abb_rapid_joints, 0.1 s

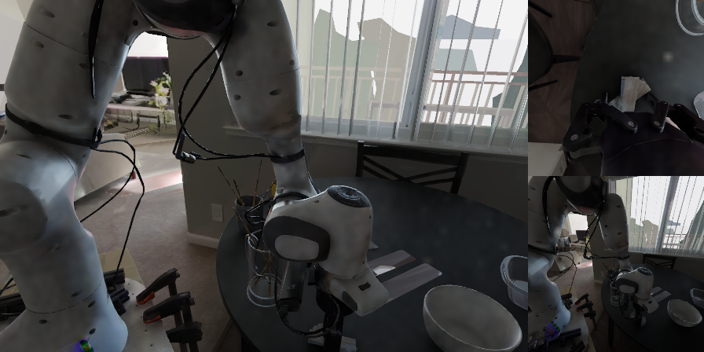R joints -15 29 -8 -140 23 169 4, 414 -216 0, 1 0 -100, 75 66 1, 89. Camera 52 -504 562, 51 76 -39, 83 -56 1
MoveAbsJ [-15.4,29.2,-8.3,-140.1,22.8,168.6,4.3], vmax, fine, tool0;
g_MoveTo 88.8;

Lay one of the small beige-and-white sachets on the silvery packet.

MoveAbsJ [-12.9,26.6,-11.2,-140.5,21.4,166.1,5.2], vmax, fine, tool0;
